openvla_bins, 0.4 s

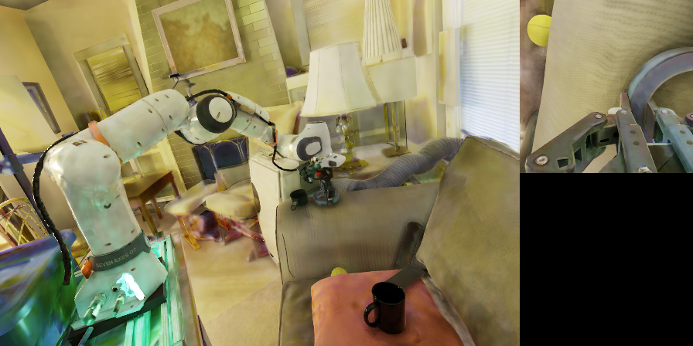R 297 120 1089, 24 92 32, -7 -31 95, 17. Camera 801, -24 -91 -33

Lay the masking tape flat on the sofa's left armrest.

129 128 128 127 128 127 163
